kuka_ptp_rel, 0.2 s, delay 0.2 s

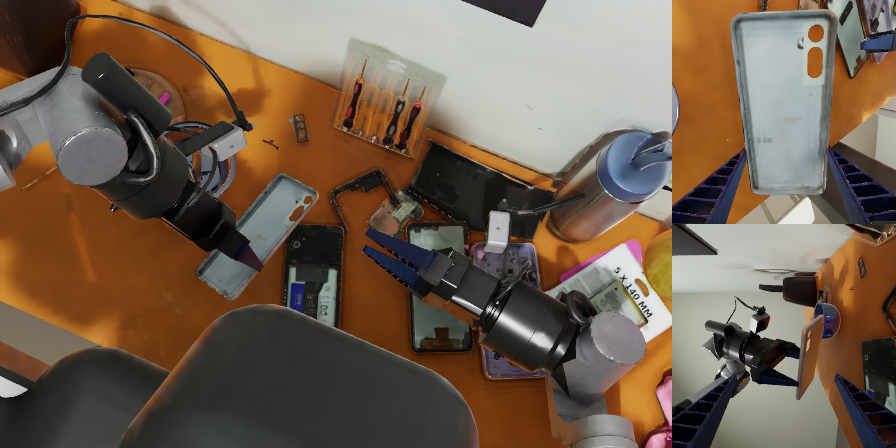R joints -18 -28 29 -69 -133 66 -118, 305 7 142, 18 98 0, 0 0 -100, 102. L joints -13 61 -26 -115 85 69 71, 238 157 103, -5 -56 -83, -19 -81 56, 80. Camera 119 -25 1105, 19 8 -98, 39 -92 0

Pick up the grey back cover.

R: GRIP(103.0)
L: PTP_REL {A1 1.62, A2 -5.01, A3 2.58, A4 8.17, A5 9.09, A6 1.86, A7 9.94}
L: GRIP(62.4)
